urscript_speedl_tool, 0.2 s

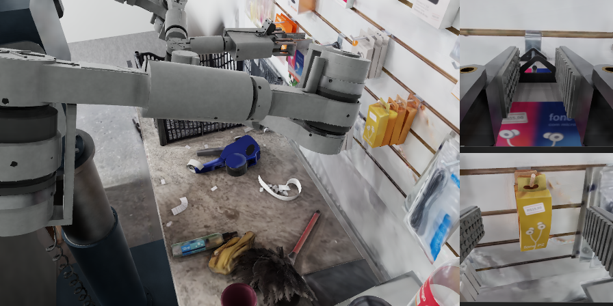R 230 460 592, 98 17 11, 12 -1 -99, 74. L 186 453 871, 94 11 31, 32 -3 -95, 27. Camera 968, 0 70 71, 100 0 0

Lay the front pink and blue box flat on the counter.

speedl(in_tool([0.000, 0.000, 0.000, 0.00, 0.00, 0.00]), a=5) # right
rq_move(14) # right
speedl(in_tool([-0.034, 0.020, 0.003, -0.05, -0.10, 0.19]), a=5) # left
rq_move(180) # left
